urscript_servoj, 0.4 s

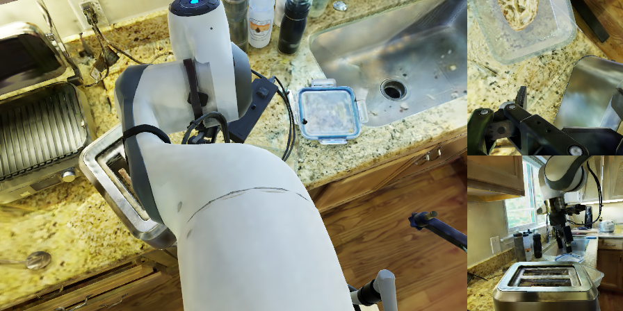R joints -3 2 0 -117 -1 110 -49, 511 -39 211, -18 -1 -98, -70 70 12, 88. Camera 216 6 883, 37 -10 -92, -26 -97 0
servoj([-0.0606, 0.0348, -0.0057, -2.0458, -0.0244, 1.9232, -0.8620])
rq_move(0)

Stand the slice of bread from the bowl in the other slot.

servoj([-0.1282, 0.0012, -0.0700, -2.1371, -0.0444, 2.0145, -1.1074])
rq_move(1)
